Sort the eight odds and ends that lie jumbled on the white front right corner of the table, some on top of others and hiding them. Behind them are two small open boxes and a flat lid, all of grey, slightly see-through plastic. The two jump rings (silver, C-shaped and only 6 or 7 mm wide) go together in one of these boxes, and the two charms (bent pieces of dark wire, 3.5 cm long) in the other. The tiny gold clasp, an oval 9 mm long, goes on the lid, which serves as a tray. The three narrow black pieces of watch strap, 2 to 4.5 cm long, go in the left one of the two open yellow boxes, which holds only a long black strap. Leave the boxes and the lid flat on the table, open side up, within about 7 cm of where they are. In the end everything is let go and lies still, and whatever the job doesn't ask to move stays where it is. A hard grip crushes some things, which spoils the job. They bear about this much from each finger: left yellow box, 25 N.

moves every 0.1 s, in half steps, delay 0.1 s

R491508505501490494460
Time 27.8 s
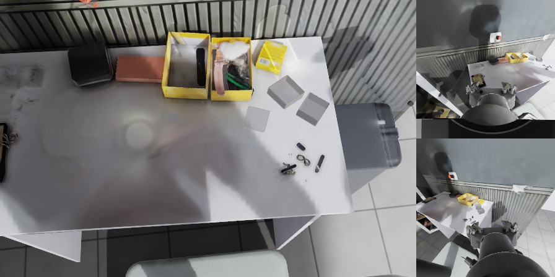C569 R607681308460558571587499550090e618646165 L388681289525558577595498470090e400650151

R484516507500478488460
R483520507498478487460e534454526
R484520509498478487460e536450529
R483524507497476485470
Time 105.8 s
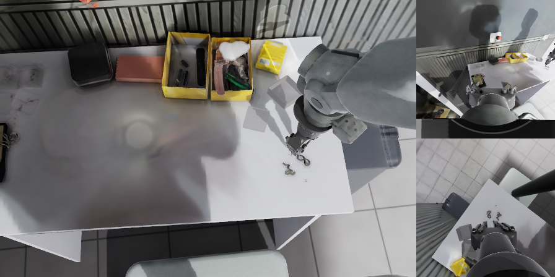C569 R550724330500600501428501430024e575570288 L388681289525558577595498470090e400650151

R509504494
R507504493
R505504495
R504502499
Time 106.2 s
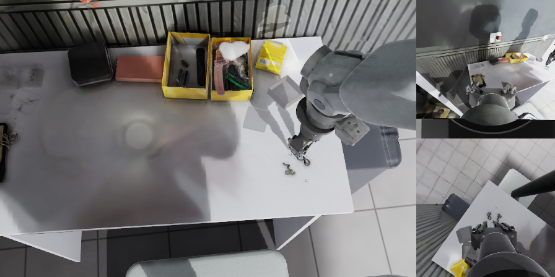C569 R551725329500600500428500431024e576570288 L388681289525558577595498470090e400650151

hold
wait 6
R502504498
R505506497
R505508495
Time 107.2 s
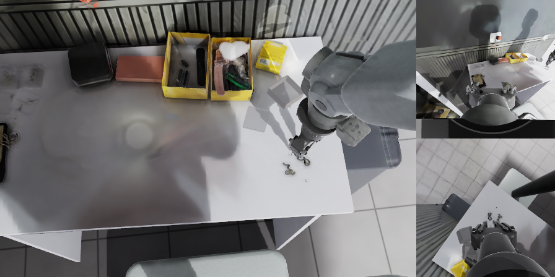C569 R552725329500600501428500431024e576570288 L388681289525558577595498470090e400650151

R505510493
R503510492
R503510492
R505510493
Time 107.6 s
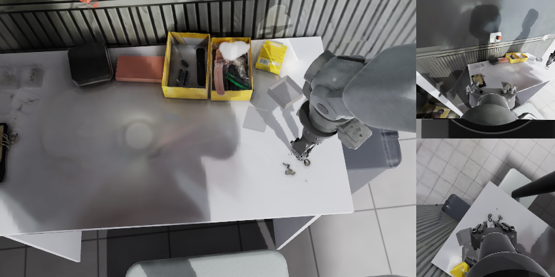C569 R553726329500600501428500431024e577571289 L388681289525558577595498470090e400650151

R505510493498498500500
R503510494
R500510498
R500510500
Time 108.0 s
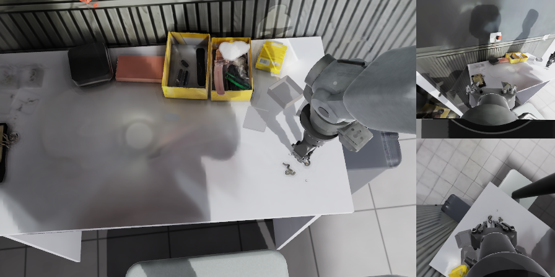C569 R553728328500600500428500430024e577572290 L388681289525558577595498470090e400650151

R500510498
R500506498
hold
hold
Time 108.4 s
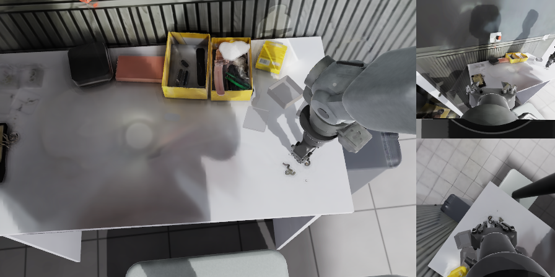C569 R553729328500600500428500430024e577573290 L388681289525558577595498470090e400650151

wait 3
R500502500500500500494
R500502500500500500494
R500502498500500500488
R498502498500500500489
R498502498500500500490
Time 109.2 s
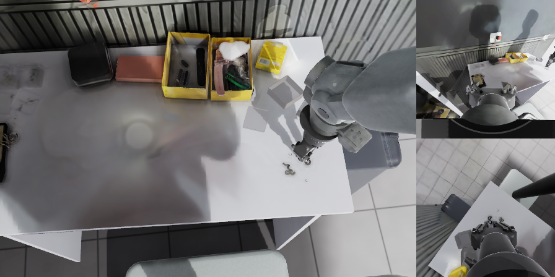C569 R554729328500600500428501430016e577573290 L388681289525558577595498470090e400650151

R498502498498500500492
R498502498498500500495
R498500498500500500495
R498500498500500500504
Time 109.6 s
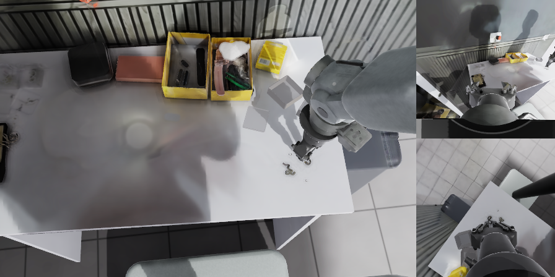C569 R554729328500600500428500430015e577573291 L388681289525558577595498470090e400650151

hold
R498494498
R498486498
R498476500
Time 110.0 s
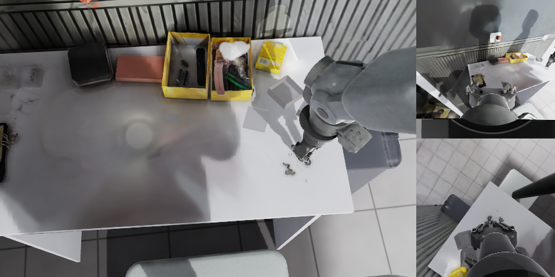C569 R554729327500600500428500430015e577573290 L388681289525558577595498470090e400650151

R499470504
R501480504
R501490504
R501496504
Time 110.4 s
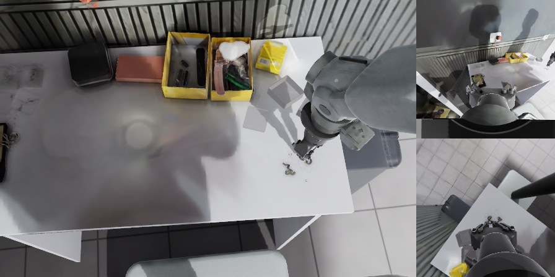C569 R553726327500600500428500431015e577570288 L388681289525558577595498470090e400650151

R501496504
R501496504
R501496504
R501496504
R502498502
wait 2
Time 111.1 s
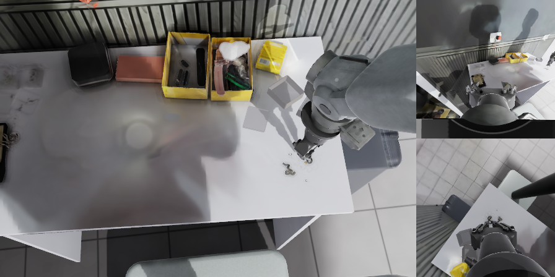C569 R554725327500600500428500430015e577570288 L388681289525558577595498470090e400650151

hold
R498496512
R496492524
R493490529500502500500
R491492527
R491492527
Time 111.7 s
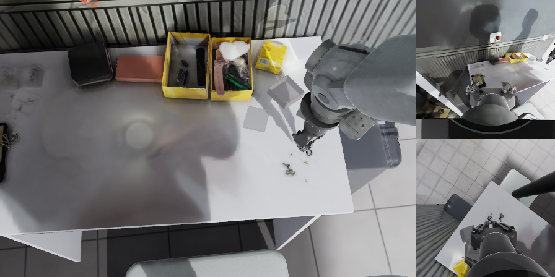C569 R553723332501600500428500431015e576570288 L388681289525558577595498470090e400650151

R493492527
R494496521500502502500
R494496521
R492494521e481502507
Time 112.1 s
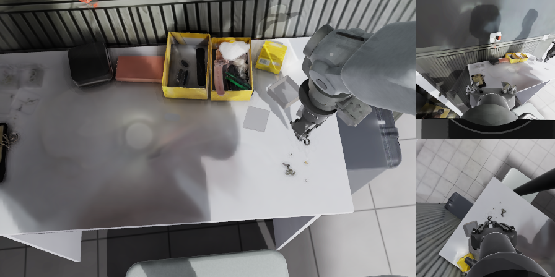C569 R552721337500600500427500432015e575571289 L388681289525558577595498470090e400650151

R491494527e477500506
R495494528500502498500
R497494526
R495496519
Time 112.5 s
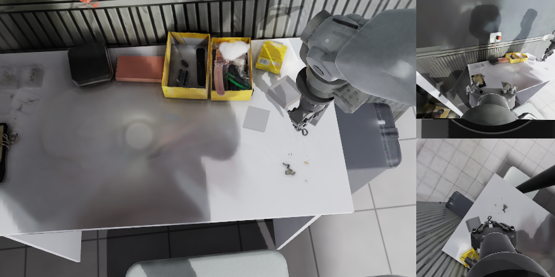C569 R551719342500600500426500433015e572571290 L388681289525558577595498470090e400650151

R494498521500502500500
R494498525
R491498529
R492498525
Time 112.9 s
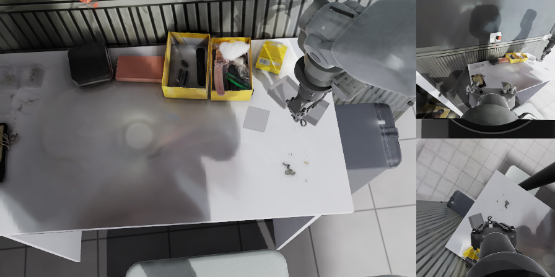C569 R550718347501600500425500433015e570573292 L388681289525558577595498470090e400650151

R492500525500502502500
R493502527
R493504527e478512512
R491504527500502500500e475512514
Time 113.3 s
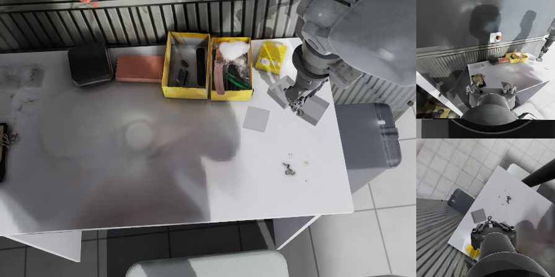C569 R549718353500600500425500434015e569575294 L388681289525558577595498470090e400650151

R495502530
R495502528
R494504525
R492504523500502500500
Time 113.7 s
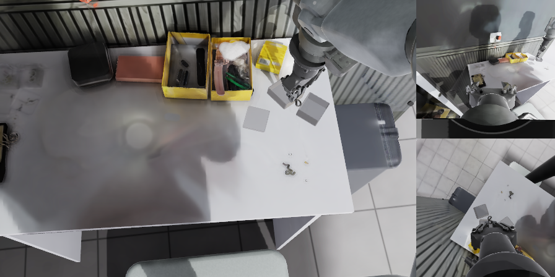C569 R548717359500600500424500435015e566577296 L388681289525558577595498470090e400650151

R492504525
R491504527
R494504525500502500500
R495510519
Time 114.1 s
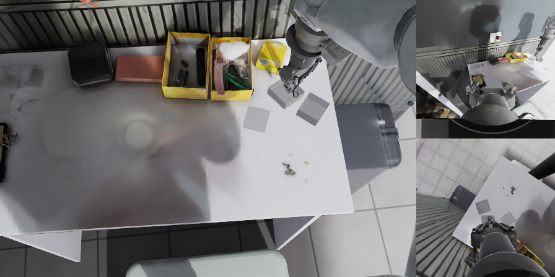C569 R548717364500600500423500436015e564580299 L388681289525558577595498470090e400650151

R491516515
R494518511e483518513
R494516509e484516511
R499516506498502500500
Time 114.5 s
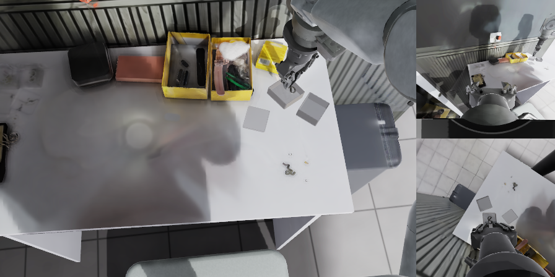C569 R547719368500600500423500436015e562583301 L388681289525558577595498470090e400650151

R498518500
R500518498
R500516500
R500514500
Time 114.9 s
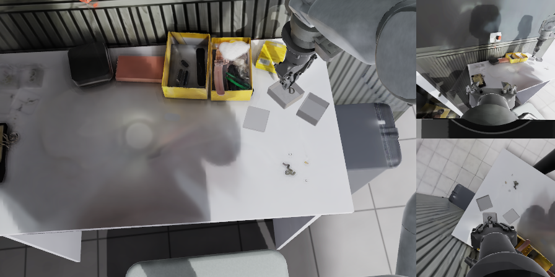C569 R546722368500600500422500437015e561585302 L388681289525558577595498470090e400650151

R498514500
R498514500
R498514500
R498512500
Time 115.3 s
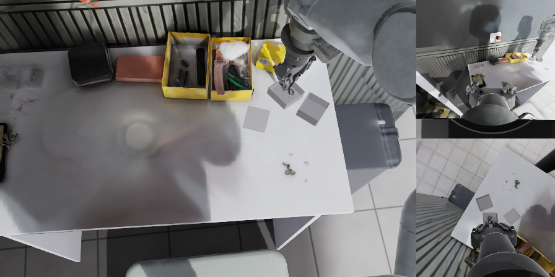C569 R546724368500600500422500437015e561587303 L388681289525558577595498470090e400650151

R498512500
R498512500
R498514498
R498514498
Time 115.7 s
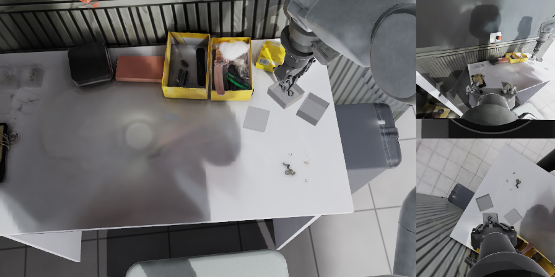C569 R547726368500600500422500437015e561588304 L388681289525558577595498470090e400650151

R498514498
R498510500
R498506500
R498504500
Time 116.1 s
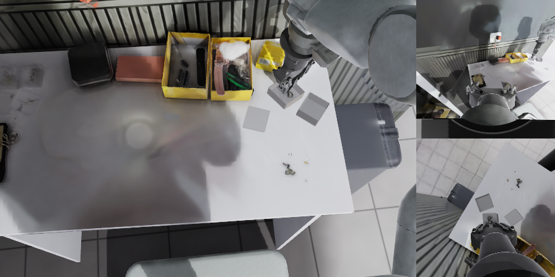C569 R547727368500600500422500437015e561589304 L388681289525558577595498470090e400650151

R498504500
R498504500
R498504500
hold
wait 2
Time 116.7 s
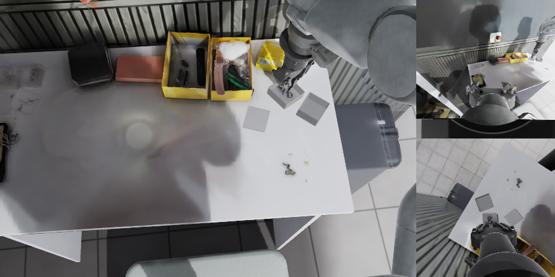C569 R546728368500600499422500437015e561589304 L388681289525558577595498470090e400650151

hold
R500500500500500500516
R500500500500500500516
R500500500500500500512
hold
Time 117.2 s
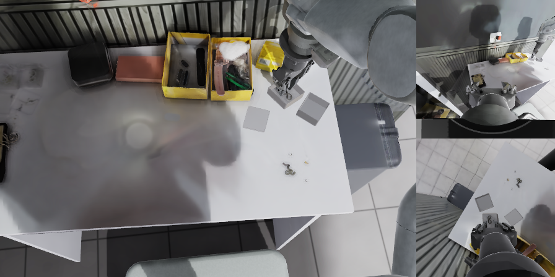C569 R546728368500600499422500437028e561589304 L388681289525558577595498470090e400650151

hold
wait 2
R500488498
R500476498
R500472500
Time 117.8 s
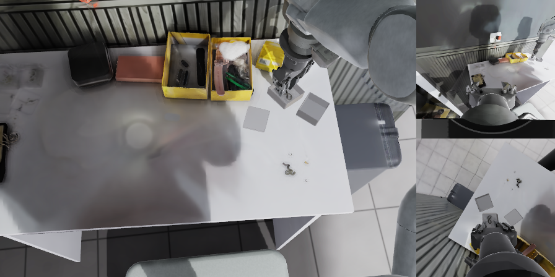C569 R546727368500600499422500437029e561588304 L388681289525558577595498470090e400650151

R501472496
R500472488
R502476488
R501482484500502500500
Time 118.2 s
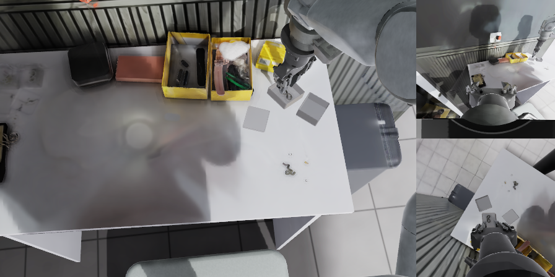C569 R546722367500600500422500437029e561585302 L388681289525558577595498470090e400650151

R502486476
R502488478
R502492478500502500500
R503496474
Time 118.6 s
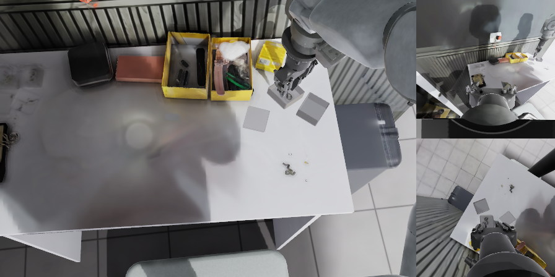C569 R546720363500600500422500438029e562581299 L388681289525558577595498470090e400650151

R504496468500502500500
R501496470
R501496480
R501498480500502500500
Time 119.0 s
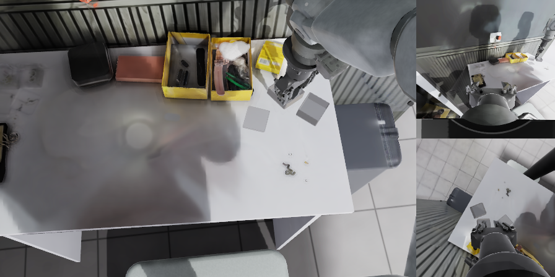C569 R546719358500600500421499439029e563578297 L388681289525558577595498470090e400650151

R502498476
R503498470
R503498470500502498500e519486487
R503498474e520490489
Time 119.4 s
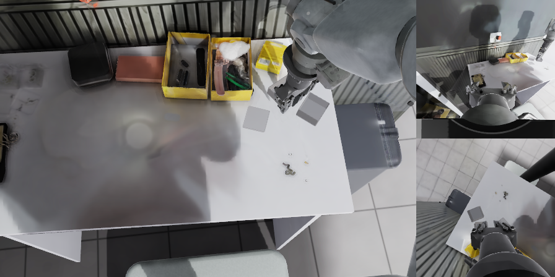C569 R546720353500600500420500439029e563575295 L388681289525558577595498470090e400650151

R495500471
R499502471500502502500
R499502469
R501502470
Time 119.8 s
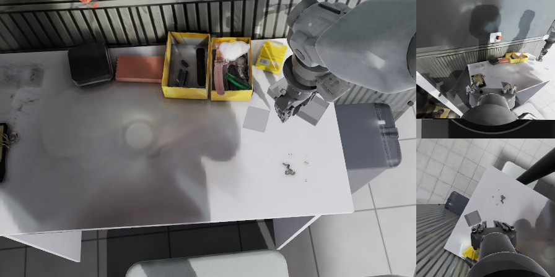C569 R545720347500600500420500440029e566574293 L388681289525558577595498470090e400650151

R501502470500502500500
R501500480
R503500480e519496495
R502502476500502498500e523496494
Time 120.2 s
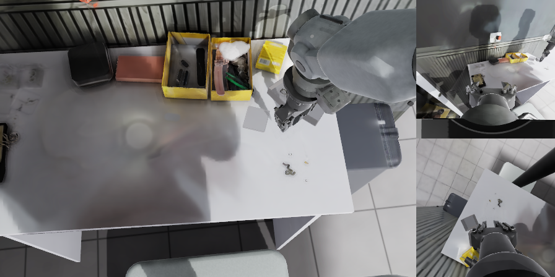C569 R545721343500600500419500441029e567572292 L388681289525558577595498470090e400650151

R498504467
R496504467
R499504469500502500500
R499502469
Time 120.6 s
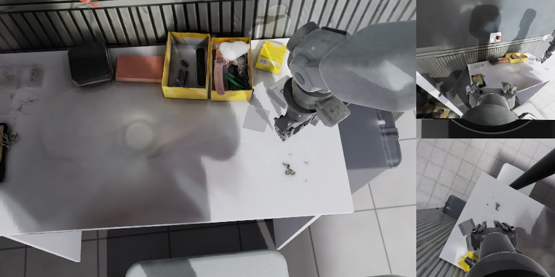C569 R545722337500600500418500442029e570571291 L388681289525558577595498470090e400650151

R501502472e519496493
R502502476500502500500e523500494
R498502477
R499502482
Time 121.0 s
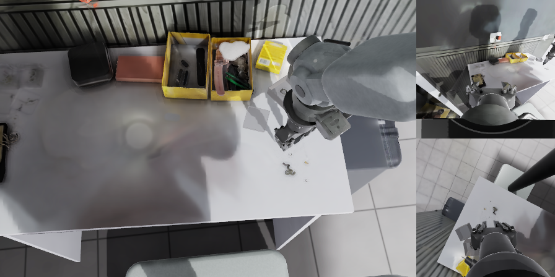C569 R545723332500600500418500443029e572570289 L388681289525558577595498470090e400650151

R499500482
R499500484
R500500486
R500502488e517502497
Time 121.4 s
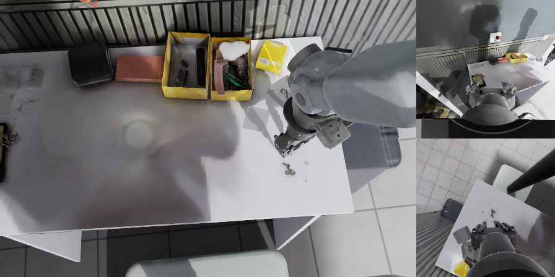C569 R545724329500600500418500443029e573570289 L388681289525558577595498470090e400650151

R502500488500502500500e519502497
R498500486
R500502488
R500500490
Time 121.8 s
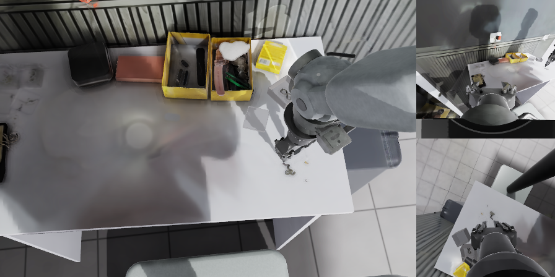C569 R545724326500600500417500444029e575570288 L388681289525558577595498470090e400650151

R500500490
R499500492
R499500492
R499500492
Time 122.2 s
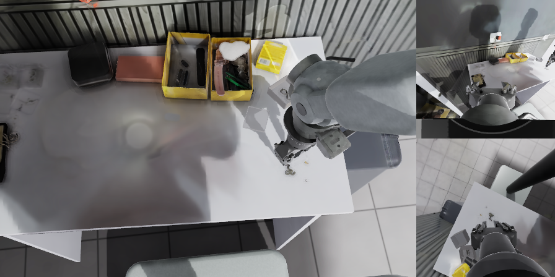C569 R545725325500600500417500444029e575570288 L388681289525558577595498470090e400650151

R502500490e513502498
R502500490500502500500e515502497
R498500489
R498498489
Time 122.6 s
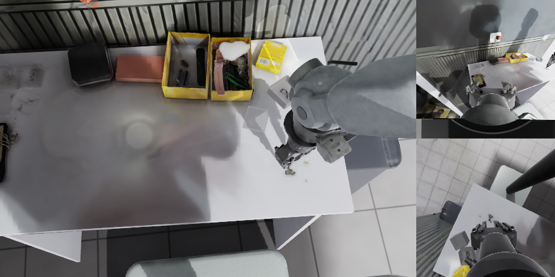C569 R545725323500600500417500445029e576570288 L388681289525558577595498470090e400650151

R499498496
hold
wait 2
R502502498
R503504496
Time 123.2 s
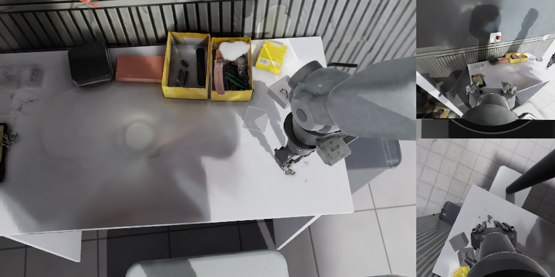C569 R545725322500600500417500445029e577570288 L388681289525558577595498470090e400650151

R505508493
R506510491
R506510491
R506510491
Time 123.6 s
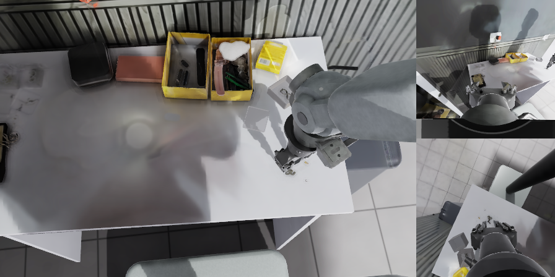C569 R545726322500600500417500445029e577570288 L388681289525558577595498470090e400650151

R508510491
R508508491
R505510493
R503512496
